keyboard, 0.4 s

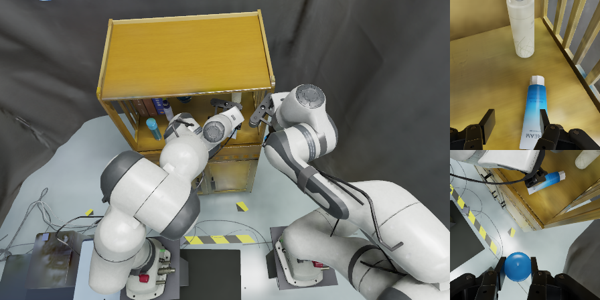R 146 843 474, -13 96 23, 58 -11 81, 34. L -7 998 656, 13 76 63, 97 4 -25, 60. Camera 1081, -1 89 46, 100 2 0

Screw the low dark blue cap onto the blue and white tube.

R> d15 r17 s11 k3 q3 j3 x34 L> d18 r1 s2 k2 e2 l1
